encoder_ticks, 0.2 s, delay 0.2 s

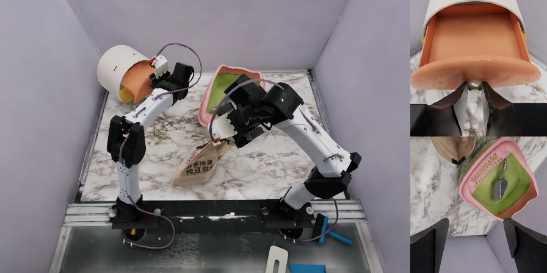R joints 51 89 116 -91 2 -74, 225 -98 326, 29 31 -90, 77 49 41, 80. L joints -26 115 99 -28 -68 -41, 497 228 219, 65 72 -24, 73 -68 -2, 22. Camera -175 10 951, 49 1 -87, -1 -100 -2
2623,3061,3372,1012,2071,1207,80,1748,3354,3173,1727,1277,1583,22

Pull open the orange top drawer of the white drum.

2623,3061,3372,1012,2071,1207,80,1734,3326,3150,1691,1287,1550,0
